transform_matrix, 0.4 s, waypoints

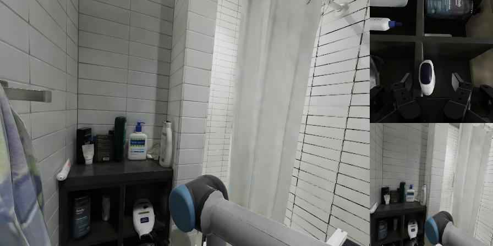R 554 302 20, 95 31 6, -7 1 100, 66. Camera 22 507 576, 85 -52 -9, -51 -86 8
matrix: -0.304 -0.067 0.950 0.554 0.952 0.012 0.306 0.302 -0.032 0.998 0.060 0.020; gripper: 0.066

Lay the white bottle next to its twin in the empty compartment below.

matrix: -0.306 -0.059 0.950 0.550 0.952 0.014 0.307 0.303 -0.031 0.998 0.052 0.016
